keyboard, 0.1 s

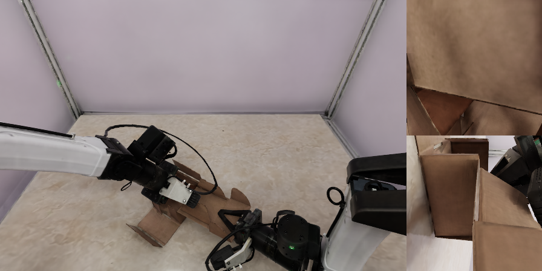R 49 504 289, -76 18 63, -17 -98 8, 1. L -77 520 376, 41 86 31, -47 49 -73, 0. Camera 580, 0 65 76, 100 0 0

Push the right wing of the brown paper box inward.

R> w1 x1 L> d7 s4 l1
